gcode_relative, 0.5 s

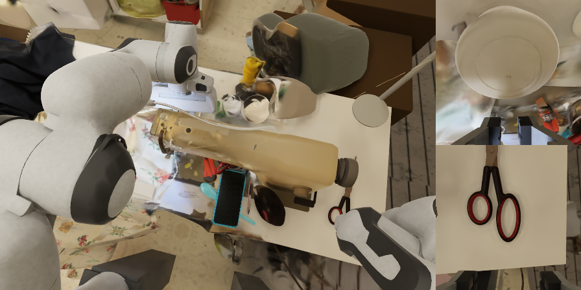R 328 -408 107, -17 1 -99, -9 -100 1, 53. L 560 156 66, -57 -10 -81, 11 -99 5, 15. Camera 256 -27 864, 29 7 -95, 24 -97 0

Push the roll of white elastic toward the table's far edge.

T1 G91 G1 X0.0 Y0.0 Z0.0 A0.0 B0.0 C0.0 S54.1
T2 G91 G1 X12.6 Y1.0 Z-22.9 A0.2 B-3.5 C0.1 S16.1
